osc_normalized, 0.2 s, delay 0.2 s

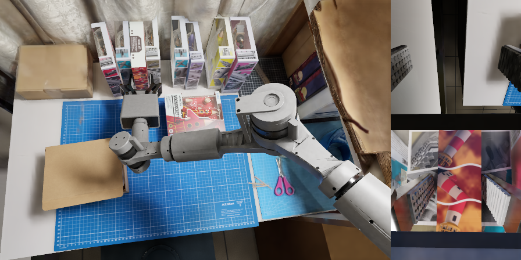R 611 -6 94, 89 -3 -46, 3 100 0, 52. L 377 432 159, -1 -1 -100, 1 -100 1, 81. Camera 234 -42 775, 28 -16 -95, -12 -98 13

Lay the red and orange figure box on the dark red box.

[-0.001, 0.007, 0.005, -0.001, -0.003, 0.004, -0.11, 0.000, 0.000, 0.000, 0.000, 0.000, 0.000, -1.00]
